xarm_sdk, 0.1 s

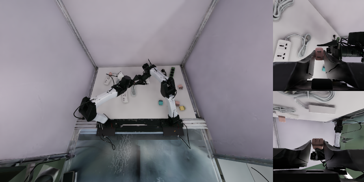R 362 38 180, -23 73 -65, -95 -32 -2, 41. L 357 67 203, 86 -14 -49, 24 -73 64, 26. Camera -190 -9 958, 50 3 -86, 0 -100 -4
right.set_servo_cartesian([361.6, 37.9, 179.7, -178.2, 49.6, -70.0])
right.set_gripper_position(420)
left.set_servo_cartesian([357.3, 66.8, 202.7, 127.6, -36.4, 55.9])
left.set_gripper_position(268)

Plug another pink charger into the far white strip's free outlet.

right.set_gripper_position(652)
left.set_gripper_position(109)
